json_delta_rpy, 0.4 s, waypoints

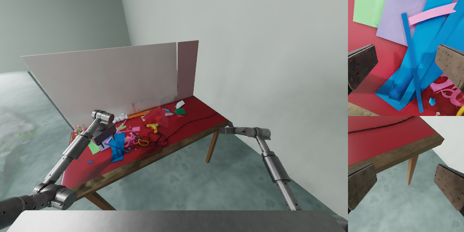R 730 -398 89, 73 1 -68, 1 -100 0, 78. L 628 485 69, 13 19 -97, 86 -52 1, 78. Base. Camera 80 -1 754, 78 1 -63, 0 -100 -1

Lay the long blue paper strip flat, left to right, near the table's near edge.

{"right": {"position": {"x": 0.0, "y": -0.1, "z": 0.0}, "rotation": {"roll": 0.0, "pitch": 0.0, "yaw": -0.1}}, "left": {"position": {"x": 4.9, "y": -6.5, "z": -31.1}, "rotation": {"roll": -11.0, "pitch": 7.1, "yaw": 9.6}}, "base": {"forward": 0.1, "left": 0.0, "turn_left": 0.0}}
